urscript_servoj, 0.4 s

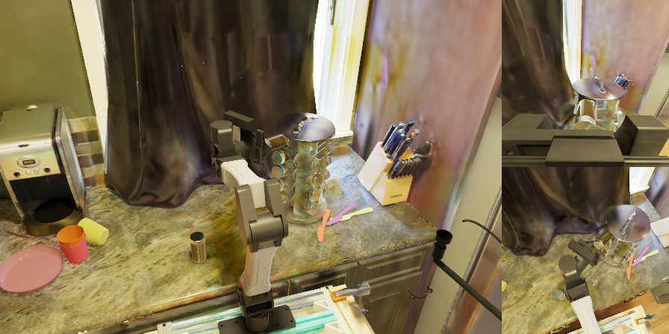R joints 1 78 63 10 58 4, 381 -136 304, 54 -84 -5, -84 -54 3, 41. Camera -654 214 955, 80 -24 -55, -29 -96 0
servoj([0.0185, 1.3644, 1.0917, 0.1723, 1.0202, 0.0627])
rq_move(113)

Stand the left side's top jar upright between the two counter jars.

servoj([0.2169, 1.2009, 1.0500, -0.0563, 1.1679, 0.1785])
rq_move(255)
